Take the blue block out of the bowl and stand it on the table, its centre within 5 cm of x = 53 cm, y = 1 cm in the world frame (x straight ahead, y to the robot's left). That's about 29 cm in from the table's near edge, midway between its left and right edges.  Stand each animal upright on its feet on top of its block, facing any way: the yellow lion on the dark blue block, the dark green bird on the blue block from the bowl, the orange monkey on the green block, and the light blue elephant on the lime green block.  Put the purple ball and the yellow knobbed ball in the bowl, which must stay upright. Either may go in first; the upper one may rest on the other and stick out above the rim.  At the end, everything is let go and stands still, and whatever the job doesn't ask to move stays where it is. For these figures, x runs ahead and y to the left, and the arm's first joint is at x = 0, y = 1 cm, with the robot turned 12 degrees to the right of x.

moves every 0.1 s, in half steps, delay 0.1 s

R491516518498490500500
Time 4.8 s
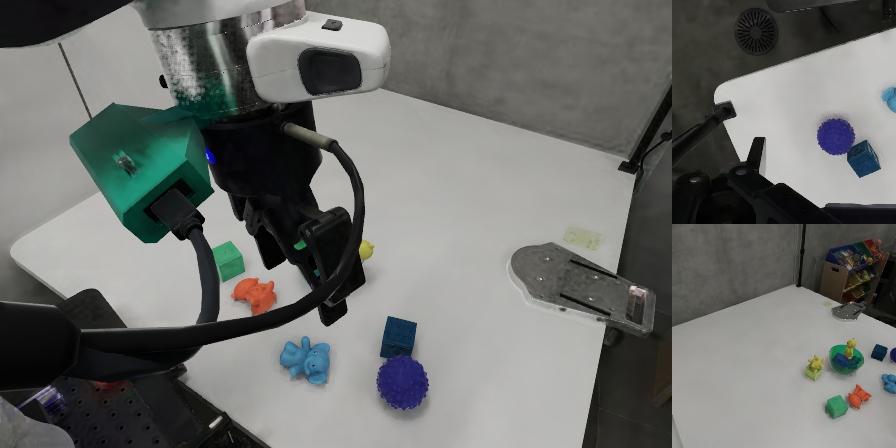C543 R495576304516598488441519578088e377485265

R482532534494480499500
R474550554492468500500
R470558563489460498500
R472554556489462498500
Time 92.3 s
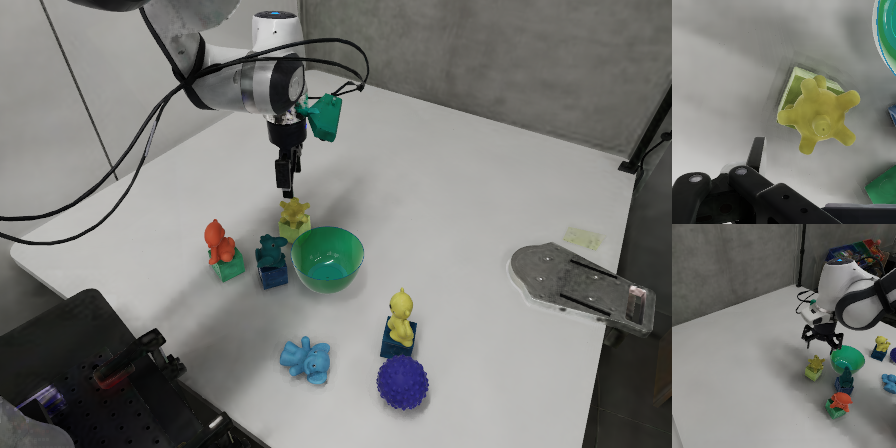C543 R478645431502600501489501401087e448510339

R498518500
R498518500
R498514500
R498508500
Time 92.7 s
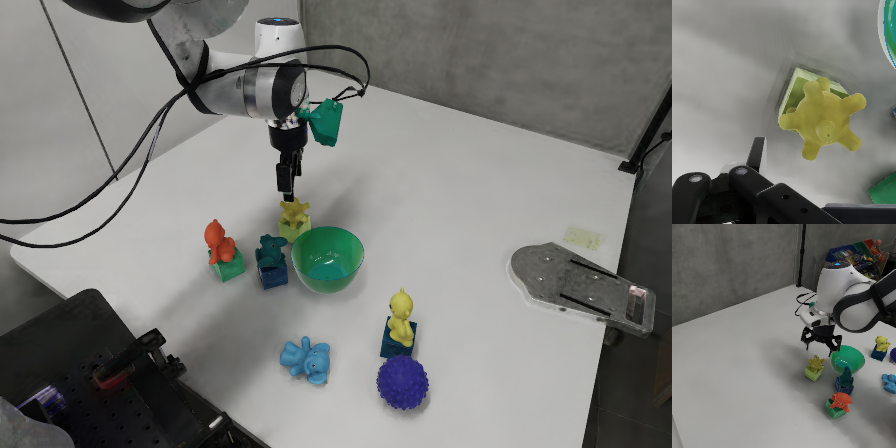C543 R478647431501600501489501401087e448512340

hold
hold
hold
hold
hold
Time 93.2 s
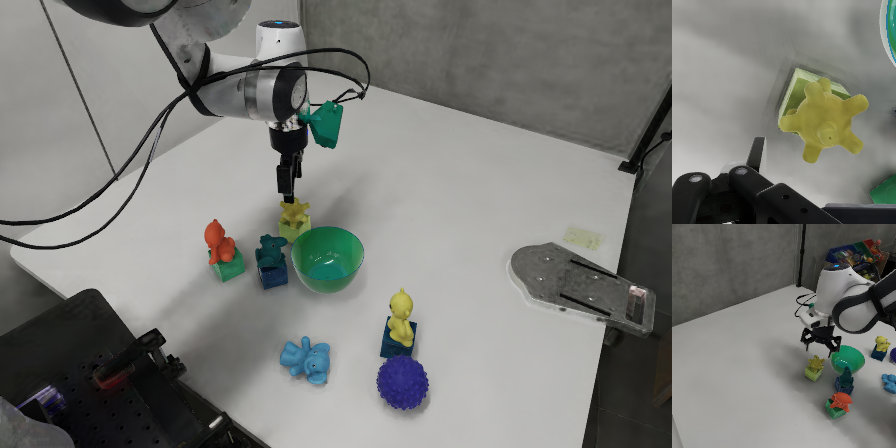C543 R478648431501600500489501401087e449513340

hold
R496500499
hold
hold
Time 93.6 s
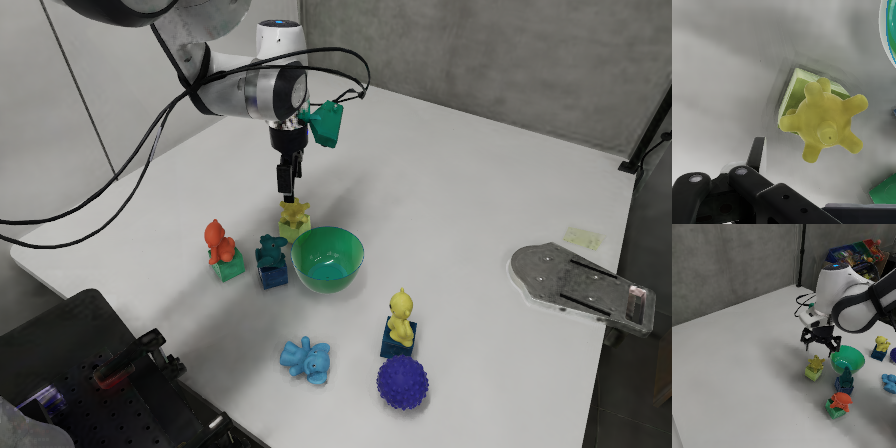C543 R478648431501600500489500401087e449513340

hold
hold
hold
hold
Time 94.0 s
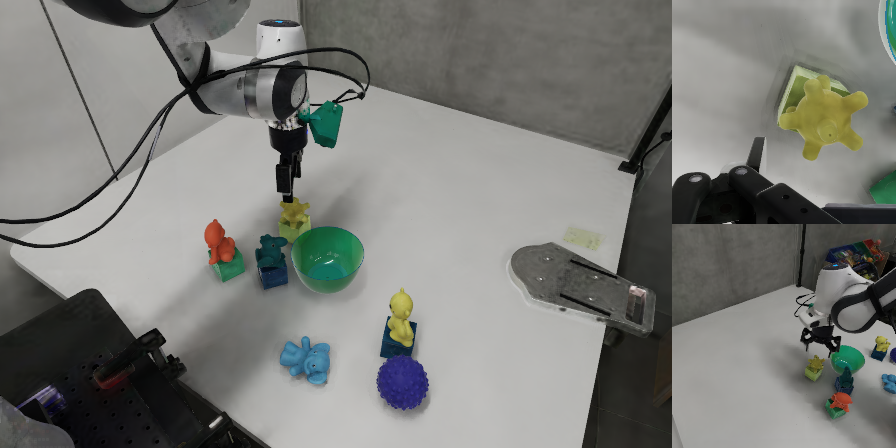C543 R478648431500600500488500401087e449513341

R500516502500496500500
R499532504500494500500
R499550506500492500500
R500556508502492500500
R502554510502492500500
R506542511504494499500
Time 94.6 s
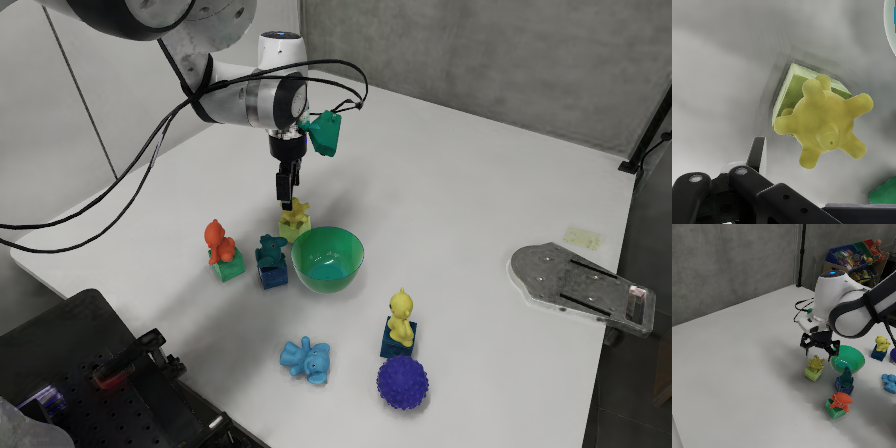C543 R477654430499600498491498400087e449516343

R509534513506496497500
R509526513506496497500
R508524511505496495500
R508522511505496495500
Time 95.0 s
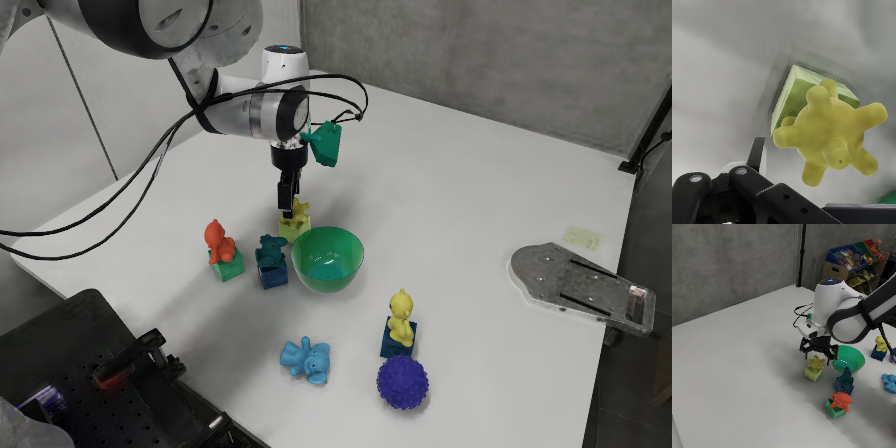C543 R476659430497600497491497400087e451520344

R508518511505496495500
R506518511505496495500
R508520509505496495500
R508516509505496495500
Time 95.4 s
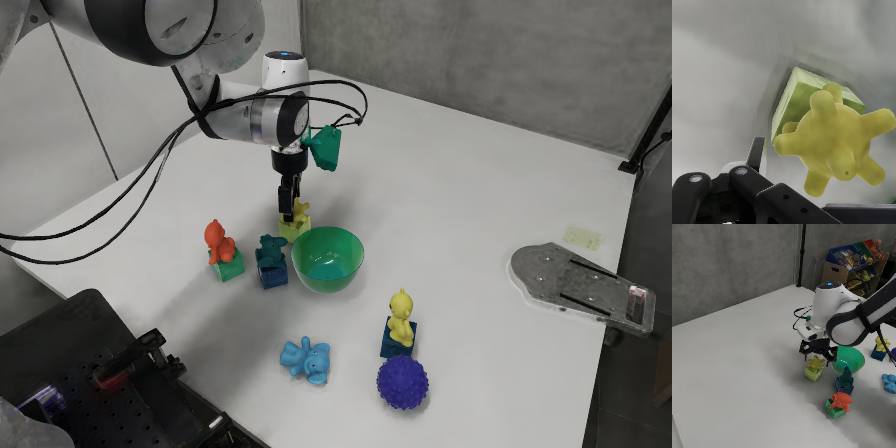C543 R477662431498600497492497400087e451522345

R508512509505498495500
R506506509506498497500
R506502509506498497500
R506502509506498497500
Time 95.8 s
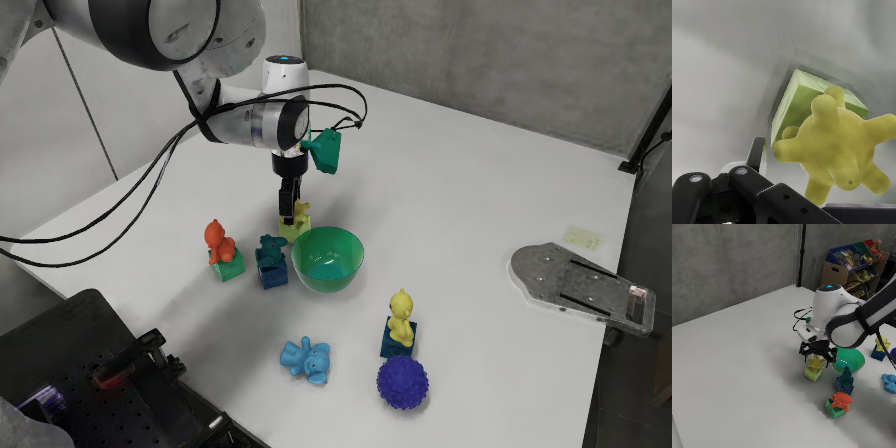C543 R477664431498600497492497400087e451523346

R506502509506498497500
R505502505
R503502504
hold
